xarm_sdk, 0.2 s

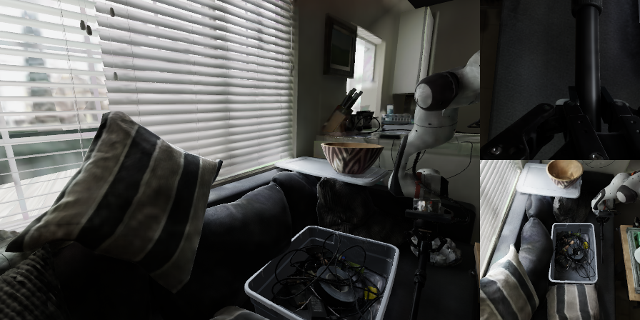R 242 -383 -192, -8 38 -92, 100 1 -9, 25. Camera 211 690 392, 66 -72 -21, -74 -67 -3
arm.set_servo_cartesian([242.4, -383.0, -191.7, -174.6, -22.3, 88.6])
arm.set_gripper_position(245)

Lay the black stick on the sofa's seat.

arm.set_servo_cartesian([237.0, -384.3, -223.5, -172.2, -23.0, 88.1])
arm.set_gripper_position(0)
